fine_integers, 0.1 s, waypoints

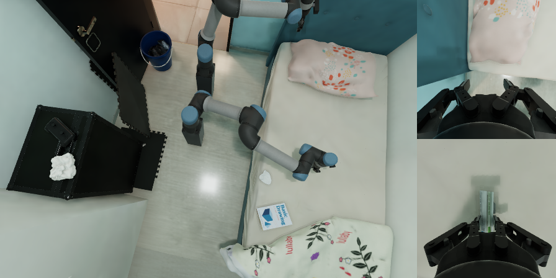R 913 -377 518, 15 5 -99, 31 -95 0, 30. L 610 511 782, 17 4 -98, 9 -100 -3, 85. Camera 221 -673 1881, -5 23 -97, 98 21 0
91263,-37738,51836,-30703,-4908,-2394,3037,60982,51081,78222,-30906,-1358,-2680,8481

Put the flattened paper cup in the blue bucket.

89951,-36016,52776,-30715,-4920,-2459,3,60992,51057,78249,-30897,-1330,-2662,8494
